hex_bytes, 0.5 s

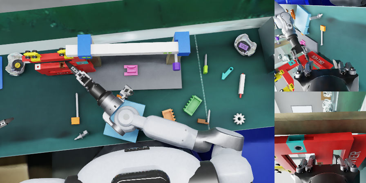R -250 1137 290, -73 1 68, 0 100 -1, 46. L -441 1095 84, 66 56 49, -61 79 -7, 56. Camera 1273, 0 99 17, 100 0 0

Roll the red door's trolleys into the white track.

7AC7E685F800800800FFF8008008008008008005DE
